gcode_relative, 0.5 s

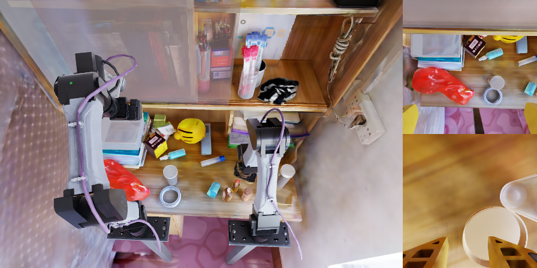R 296 -208 28, 30 -15 -94, -37 -93 3, 32. L 270 258 486, 47 1 -88, 3 -100 1, 93. Camera -171 -8 1026, 57 2 -82, 4 -100 1

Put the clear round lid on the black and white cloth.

T1 G91 G1 X-7.2 Y-0.2 Z-7.3 A0.1 B0.7 C-0.2 S31.4
